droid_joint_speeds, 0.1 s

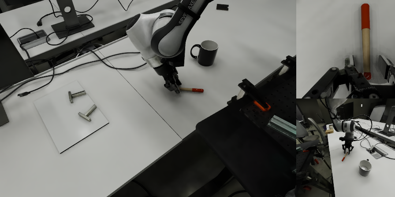R joints -9 71 30 -98 -58 119 9, 446 123 16, -33 -39 -86, -76 65 0, 44. Camera 19 502 634, 56 -30 -78, -51 -86 -4

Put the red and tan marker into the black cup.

[-0.03, 0.01, 0.03, 0.00, -0.03, -0.02, 0.01, 0.50]
